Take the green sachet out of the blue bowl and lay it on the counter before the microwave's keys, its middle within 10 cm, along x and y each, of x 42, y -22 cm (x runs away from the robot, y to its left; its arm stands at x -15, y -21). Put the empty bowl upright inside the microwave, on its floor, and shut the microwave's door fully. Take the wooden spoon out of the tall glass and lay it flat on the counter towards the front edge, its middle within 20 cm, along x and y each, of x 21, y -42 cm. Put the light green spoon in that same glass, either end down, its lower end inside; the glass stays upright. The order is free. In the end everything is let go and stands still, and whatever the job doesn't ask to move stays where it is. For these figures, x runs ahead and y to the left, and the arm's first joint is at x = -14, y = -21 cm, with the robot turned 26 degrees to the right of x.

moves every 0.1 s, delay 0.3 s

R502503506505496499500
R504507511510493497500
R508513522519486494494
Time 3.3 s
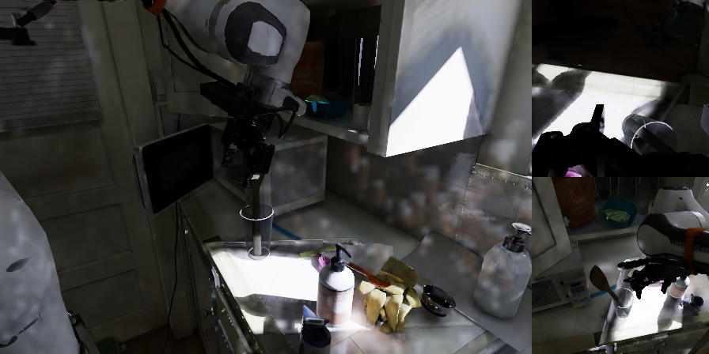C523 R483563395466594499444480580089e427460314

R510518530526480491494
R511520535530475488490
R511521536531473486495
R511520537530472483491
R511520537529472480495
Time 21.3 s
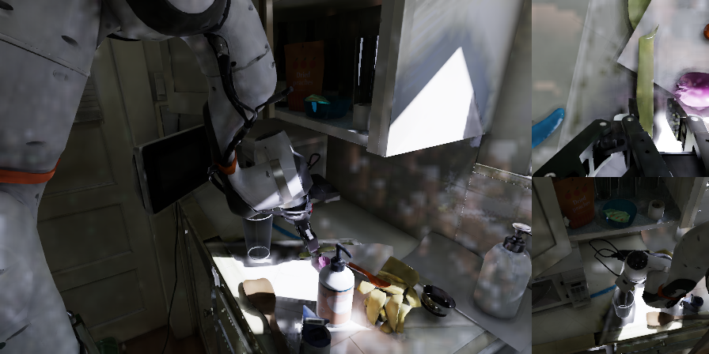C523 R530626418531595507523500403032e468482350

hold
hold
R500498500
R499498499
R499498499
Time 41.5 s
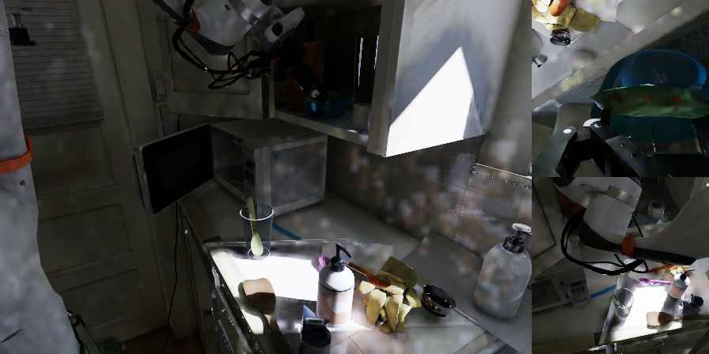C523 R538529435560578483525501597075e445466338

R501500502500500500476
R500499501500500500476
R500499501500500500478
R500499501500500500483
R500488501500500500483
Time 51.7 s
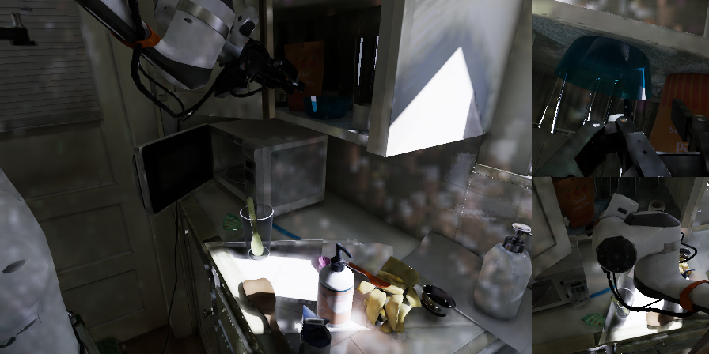C523 R523521442579552532451523584041e425460319

R505498506498498499500
R505498506
R505499505
R504500504
R502501503
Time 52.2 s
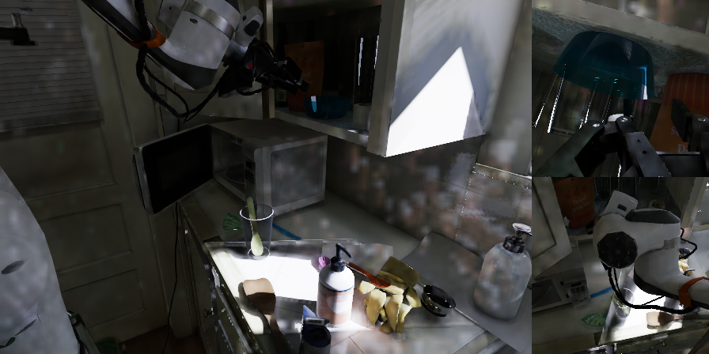C523 R524521443579552533449525583041e426460320

R500500501
hold
hold
hold
hold
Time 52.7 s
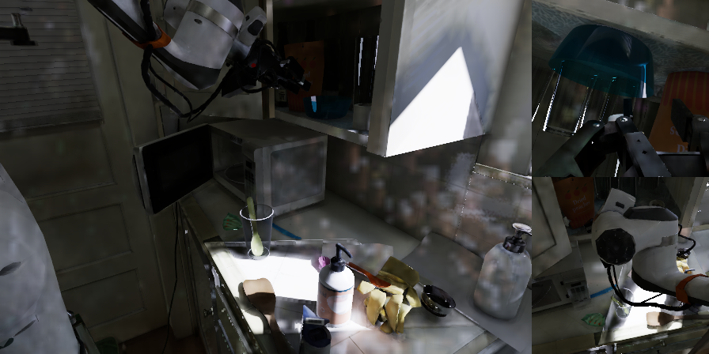C523 R525521445579552533448526582041e427460321

hold
hold
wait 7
R499502499
R499502499
R499502499
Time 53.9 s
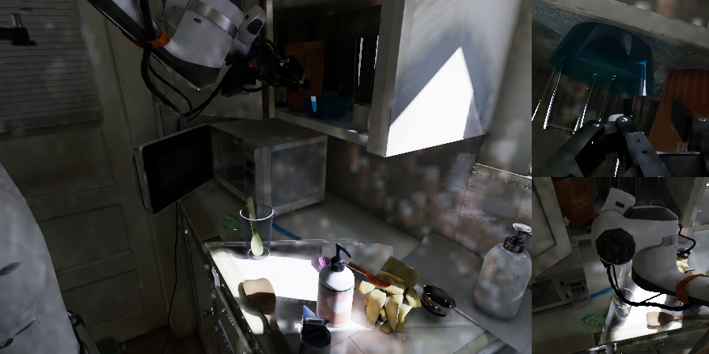C523 R525521445579552533448526582041e427460321

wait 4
R506505504
R512510507
R519515512500500501495
R524520517500500501495
R526520520500500500495
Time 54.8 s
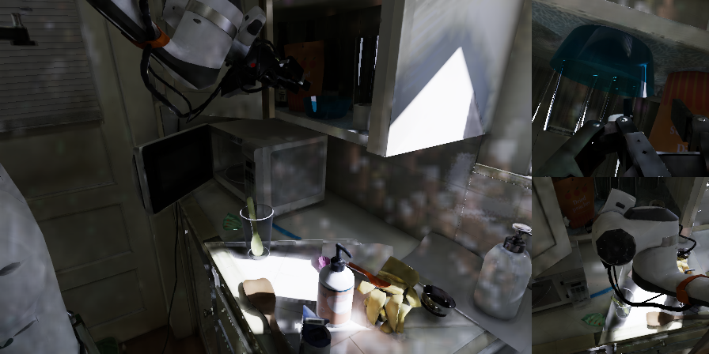C523 R525521444579552533449526582041e427460321

R526518523
R520512520
R515506517
R510502514
R508499512
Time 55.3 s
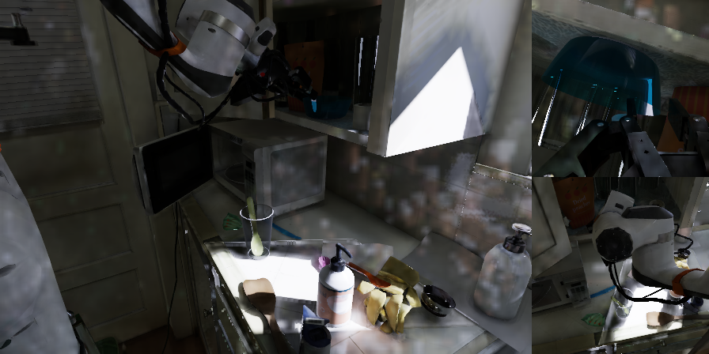C523 R531527446578553531449527581036e432461325

R507499510502500500465
R506500510502500500465
R506501509501500500467
R504502506501500500477
R503502504500500500486
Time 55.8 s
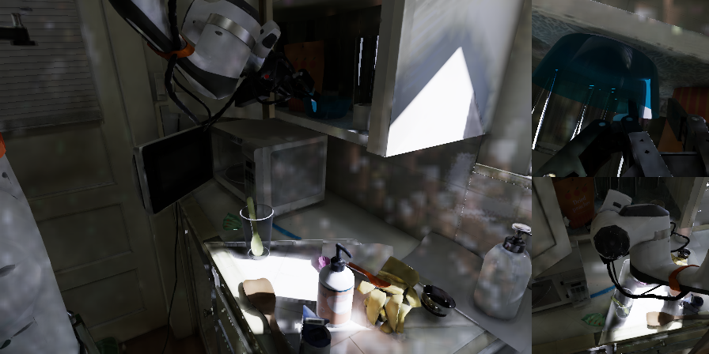C523 R533528448578553532449527582028e434461327

R501501501500500500495
R499500500500500500495
R499500499500500500495
R499500498
R499500498
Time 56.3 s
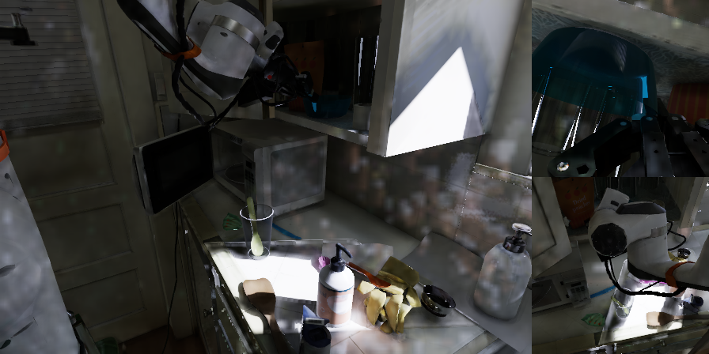C523 R534528450578553532449526582005e436462329

R499500498
R499500498
R499501498
R499501498
R499501498
R498501499
R492492495
R486483491
R480480487
R476479482
R481484483
R487490485
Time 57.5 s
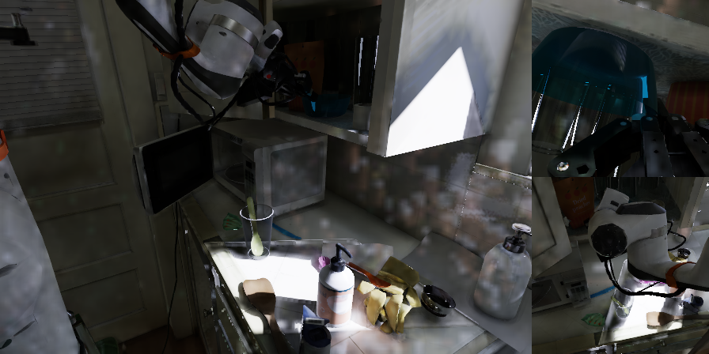C523 R533527450578553533449525582005e435462328

R493495488
R496497491
R498498493
R499497495
R500497496
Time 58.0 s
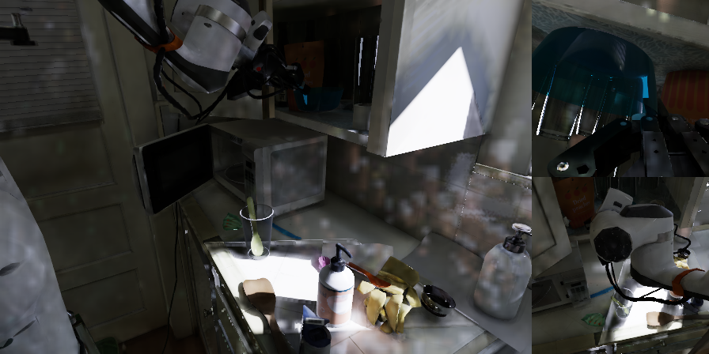C523 R528523447578552534448524582005e430460324

R500498497
R500499498
hold
hold
hold
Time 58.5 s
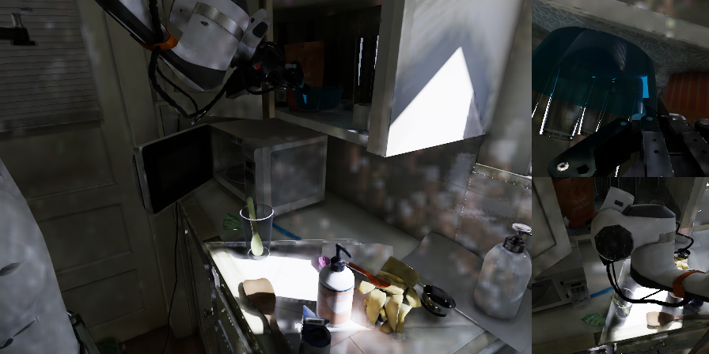C523 R528522446578553533448526582005e429460323

hold
R486500495
R473500488
R450502486499498499495
R432504485499497497495
R422511501497494495495
R420517517497491493495
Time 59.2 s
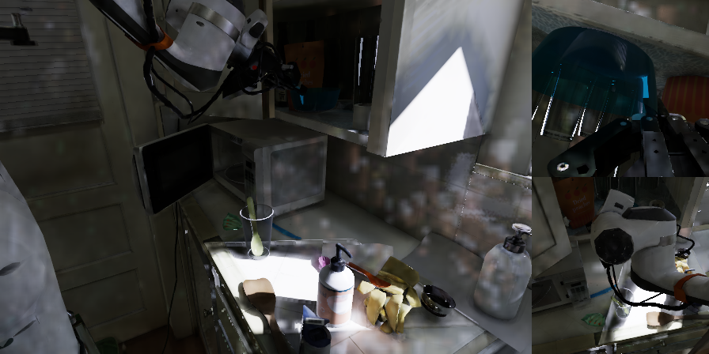C523 R524523445578553533448527581005e427460321

R423525531497489492495
R429530540497488492495
R433537543498488494495
R435542546499487496495
R437549546501488498495
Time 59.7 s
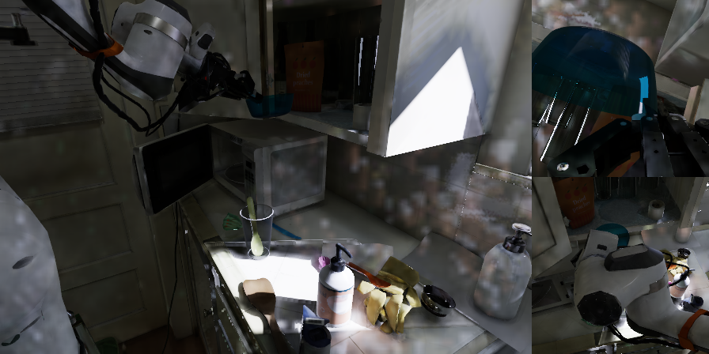C523 R495528449578550538441535573005e418460316

R438553546503488500495
R440559547504488503495
R442562548505487504495
R449567552505486506495
R454572555506485507495
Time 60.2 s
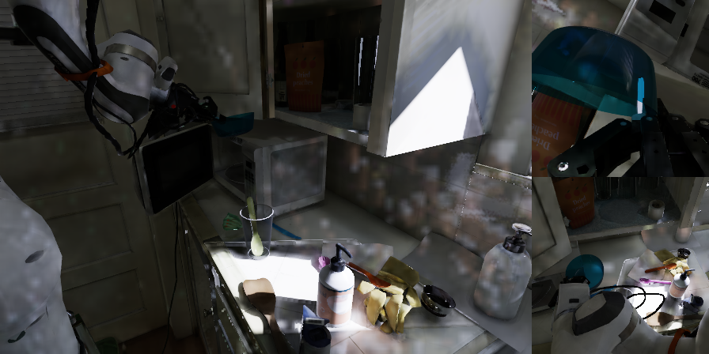C523 R468545460573547549433541562005e421461324

R463578559506484508495
R468583562506483509495
R477586565505482509495
R483587567505481509495
R498576571504485508495
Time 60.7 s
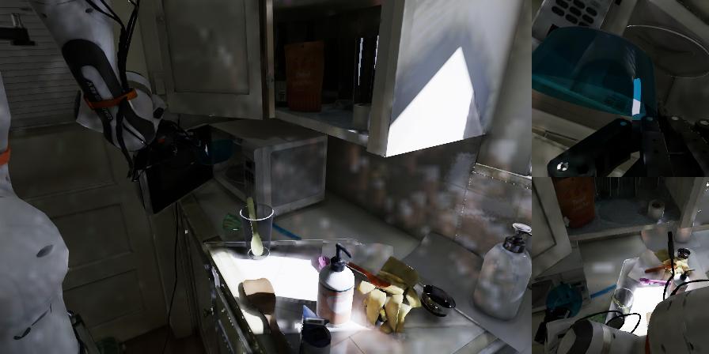C523 R450568474561547564421536549005e431466342

R509564574504489508495
R522546576503494506495
R529531576503497505495
R534522572502499504495
R537518568502499503495
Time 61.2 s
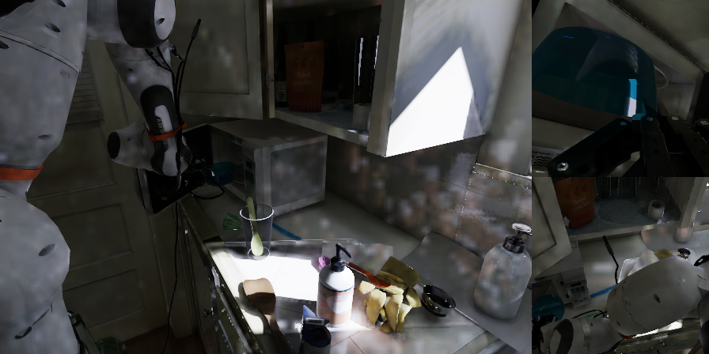C523 R449592494547546575412530536005e446482364

R538518562501499503495
R540520558
R532527547499498503495
R524533539499498503495
R512537528499498502495
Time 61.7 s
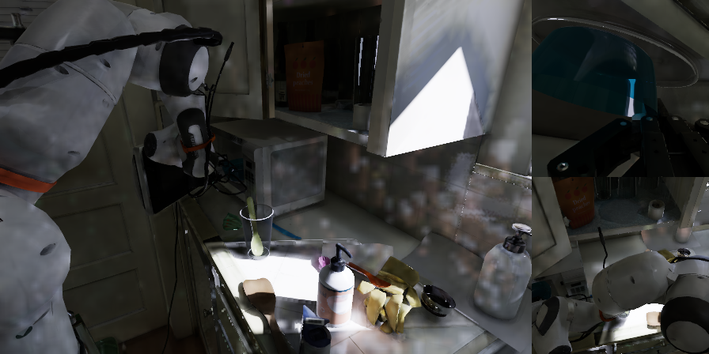C523 R464595515548545576412527539005e453498375

R504538521499498502495
R498530515499497502495
R496521512499497502495
R497513509500497501495
R497509508500497501495
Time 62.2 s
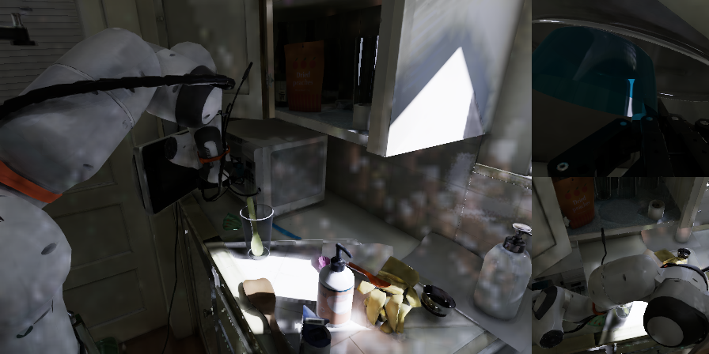C523 R473602524549545575413527541005e457510381

R497509506500497501495
R497510505500496501495
R498510504500497501532
R499508504500498501532
R499504503500499500531
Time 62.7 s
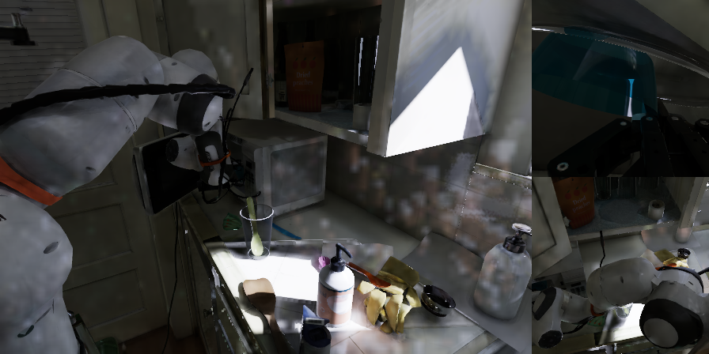C523 R472604526548546575412526540005e456513382

R499501502500499500522
R499500501500499500513
hold
hold
R501500498
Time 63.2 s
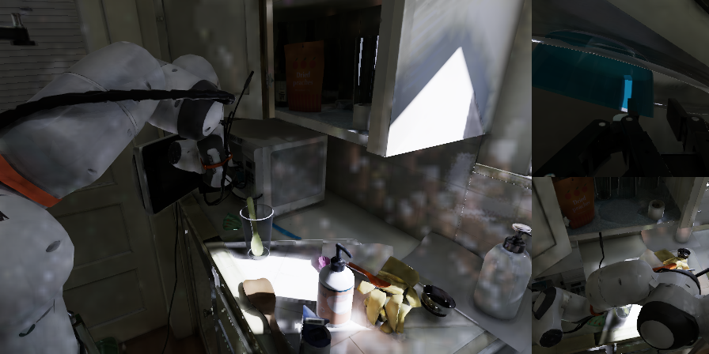C523 R472607527546546576411526538036e456515383

R500500498
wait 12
R500498499
R500498500
R500498500
R500498500
R500498500
hold
hold
hold
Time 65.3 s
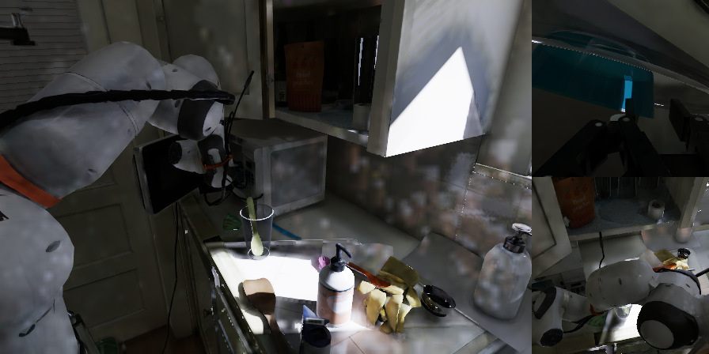C523 R472607527546547576411526538038e456515383

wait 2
R494492491
R489485483
R482477469
R478472458501501499500
R473472441501502497489
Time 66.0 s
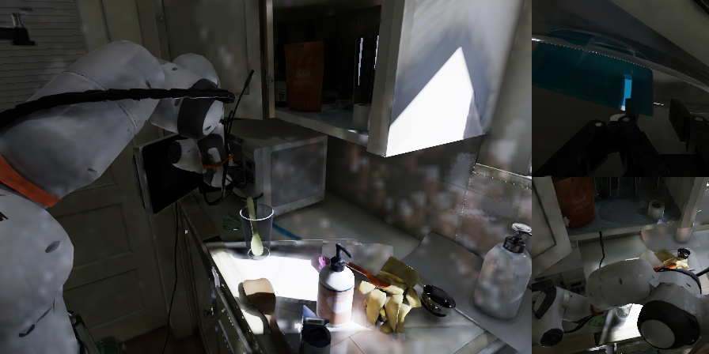C523 R471606526545547576411526537038e456513382

R468475426502502495489
R463477416502502494486
R461478411501502493494
R458476412501503492490
R456474415501503492494
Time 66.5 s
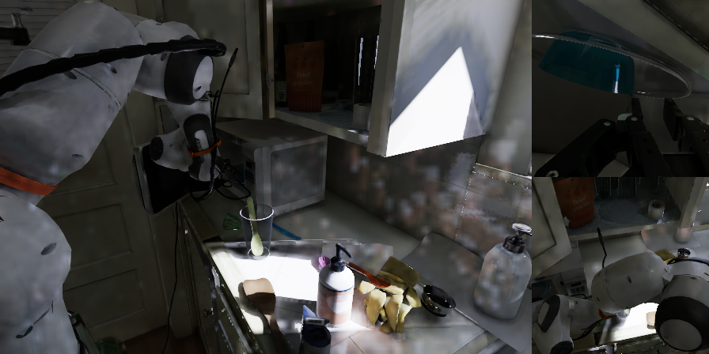C523 R460600512544547576410526536026e453498375

R452473420500505492491
R448473425499506492495
R444472430498506492492
R441472434497506492495
R439472440497506491492
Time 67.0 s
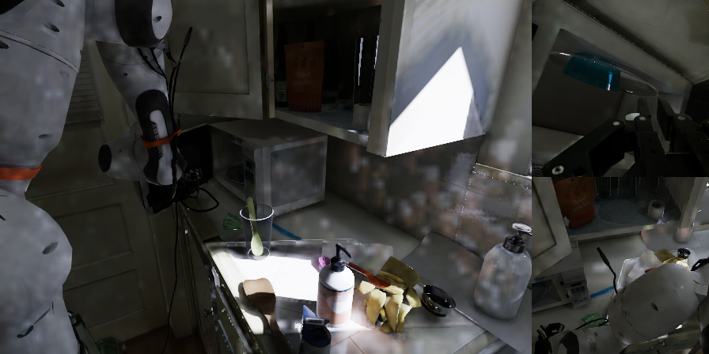C523 R442596482547547575412532535013e442479362

R437472445496506491495
R434475463497507492495
R430477479497507494500
R429482501497508496500
R428488519497509498500
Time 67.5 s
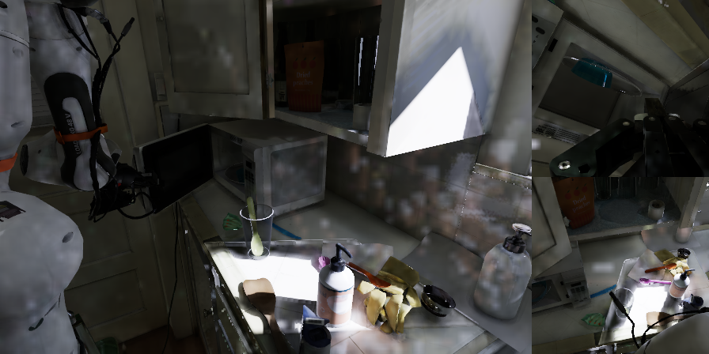C523 R416590458554547569417539539001e427469351

R431495537496510499500
R435504548495511501500
R459512561494510501500
R482516570494509501500
R506518575494508500500
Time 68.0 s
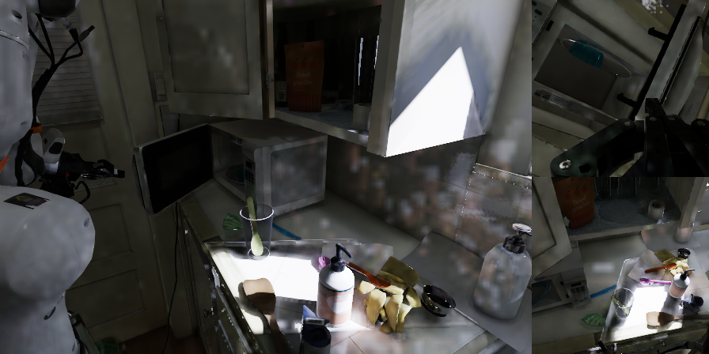C523 R390579457560543567421542544000e419472354

R519515577495506500500
R525512571496504499500
R527511565497502499500
R530510544
R534509526
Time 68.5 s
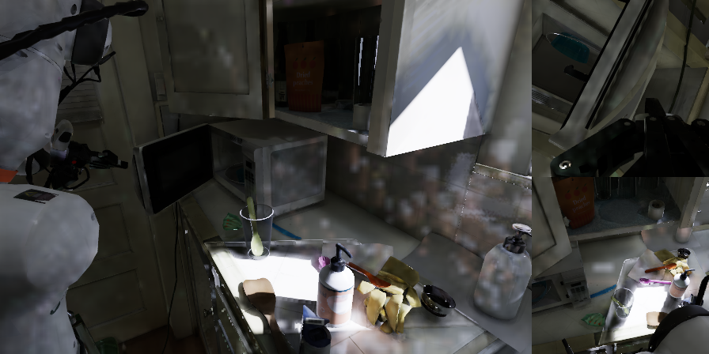C523 R387580479565546561424543549000e418484369

R536507509
R537505498
R541502489
R545499483
R553496479
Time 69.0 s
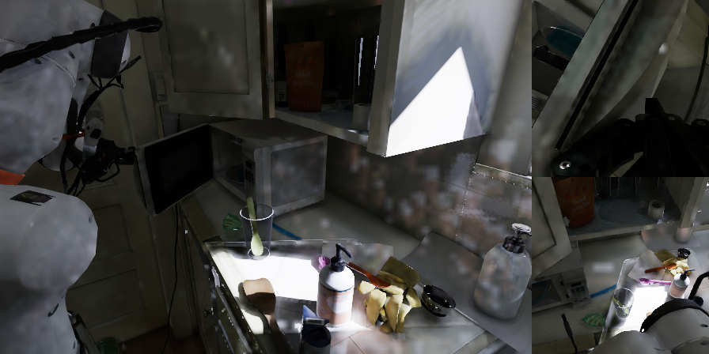C523 R400583491566547559425543549000e422488374

R559495477
R565495478
R567495480
R567495485
R565495489
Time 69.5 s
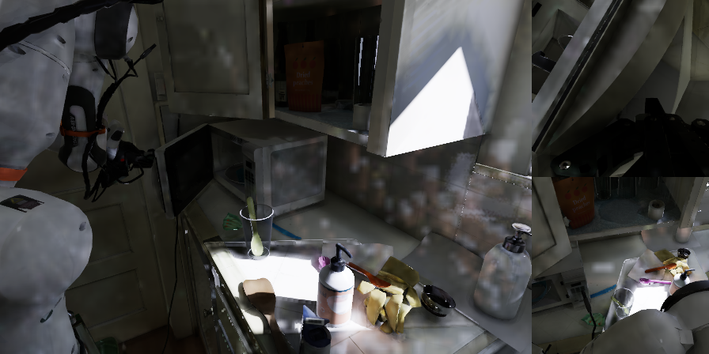C523 R417584486566548558425545548000e428482368

R562495495
R559496499
R551496504
R544496506
R537496509
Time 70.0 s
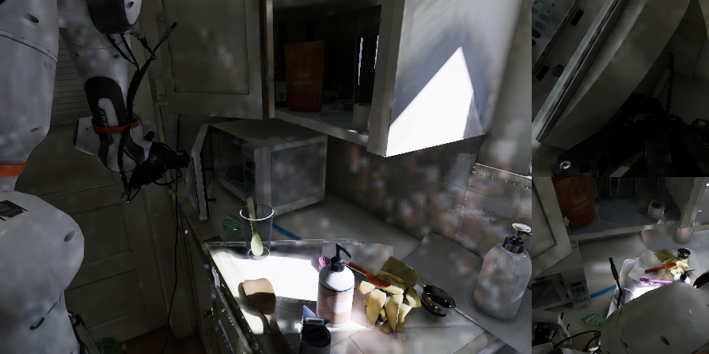C523 R443584482566548559425545548000e434476360

R533496512
R530496515
R528496517
R524497518
R520498518
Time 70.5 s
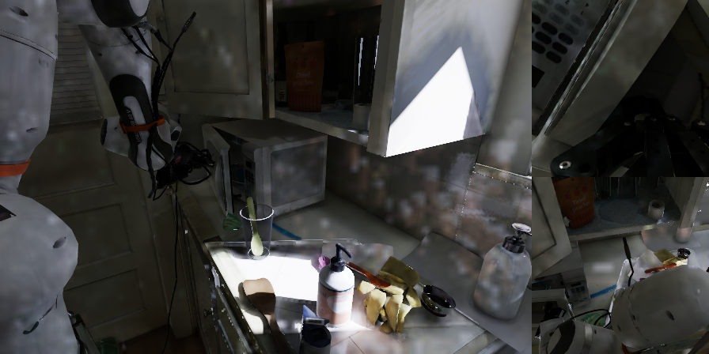C523 R459584482566548558425546548000e439475358

R517500519
R516501520
R515503520
R515504520
R511504518
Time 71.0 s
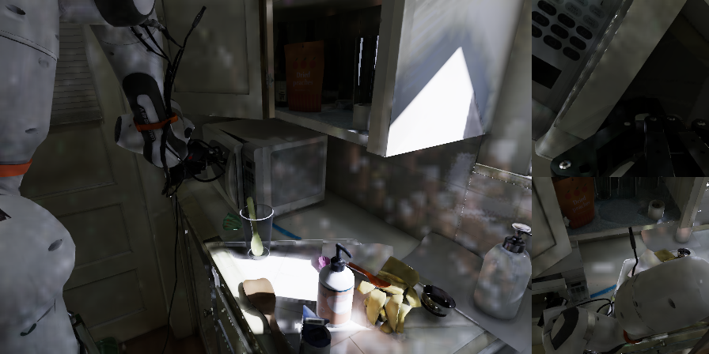C523 R467582483566547559425545549000e441475358

R507504517
R504504515
R503503514
R503503514
R503503514
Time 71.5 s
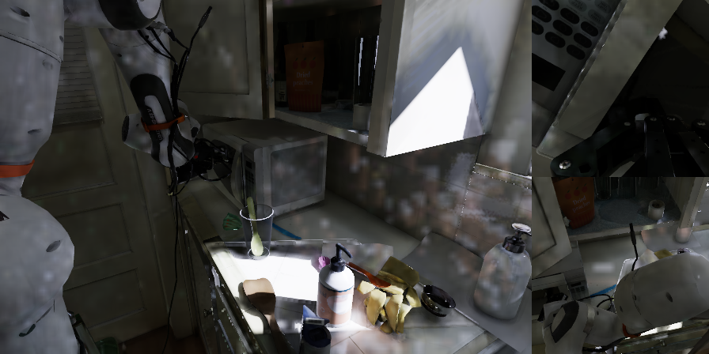C523 R470582485566547559425544549000e442476359

R503503512
R503502509
R504500507
R505499505
R506498504
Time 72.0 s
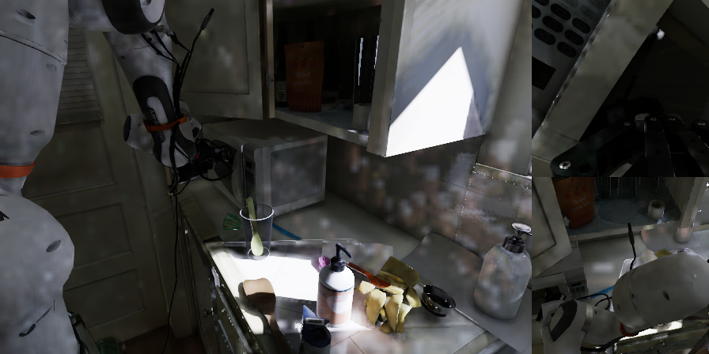C523 R470583487565548559424544548000e443477360

R506498504
R506497503
R494495494
R482492485
R460488469501501499532
R440484452501502499532
R429480439501503499540
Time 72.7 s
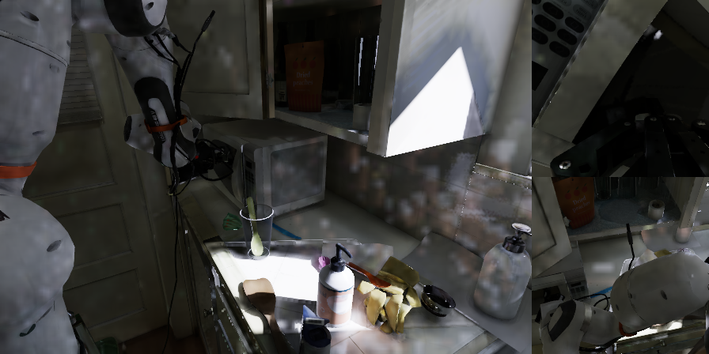C523 R469584488564548560424544547000e442477360

R428476431501503499540
R445477436501503498540
R464481444502504498540
R485487457502505498540
R497492468501505498540
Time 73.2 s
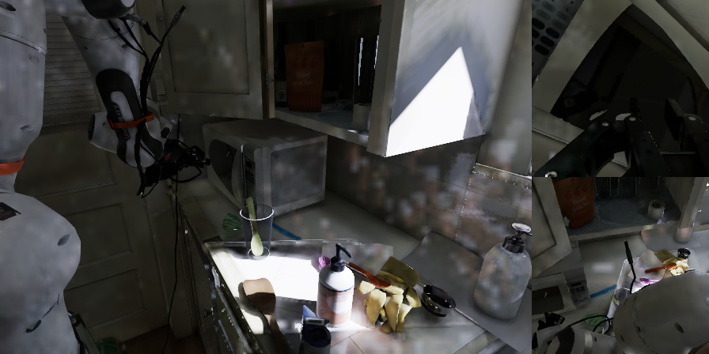C523 R447581479562549561422543545034e435472355

R502496475501504499532
R503497479501504499523
R502497480501504499514
R502497481501504499506
R501496483501503499500
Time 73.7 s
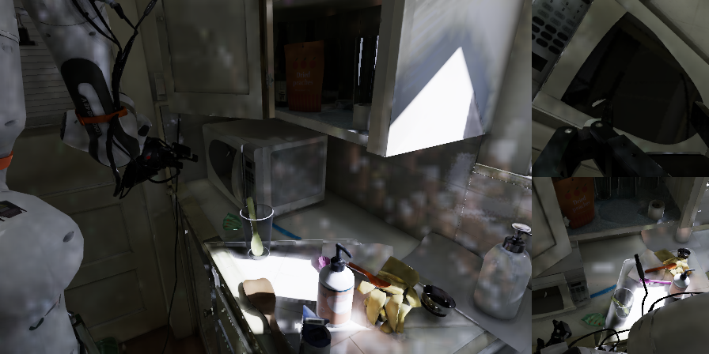C523 R440578471563548561423544546078e429468348

R499496488
R499497493
R500498497
hold
R501502502
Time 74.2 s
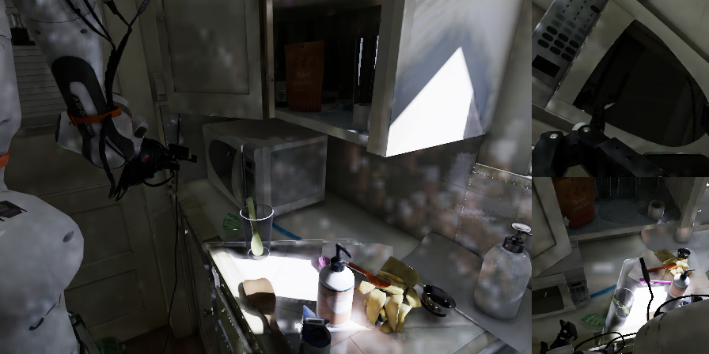C523 R441577467565547559424544548088e428467346

R501502503
R500502503
R499502503
R499502503
R499502503
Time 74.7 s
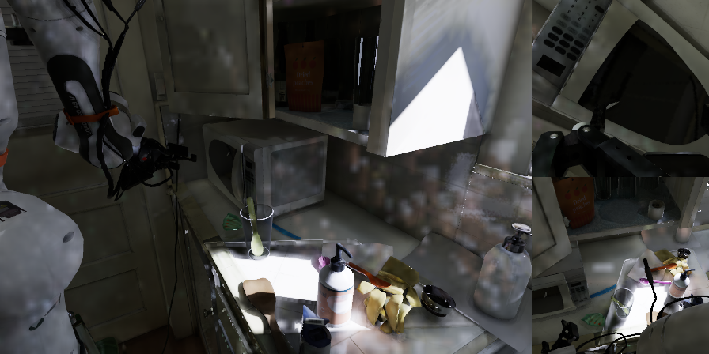C523 R441576466566547559425544549088e428466344

R499502503
R499502503
R499502503
R499502503
R499502503
R500502502
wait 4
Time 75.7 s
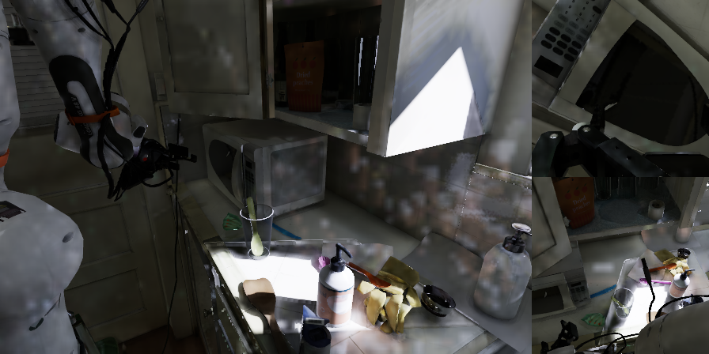C523 R441577466566547559425544549088e428467345

hold
hold
hold
hold
hold
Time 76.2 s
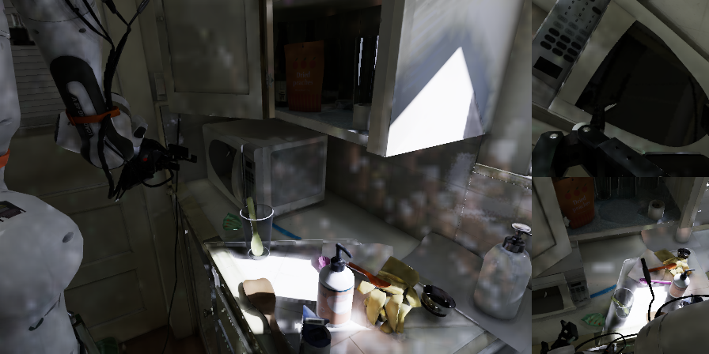C523 R441577466566547559425544549088e428467345

done
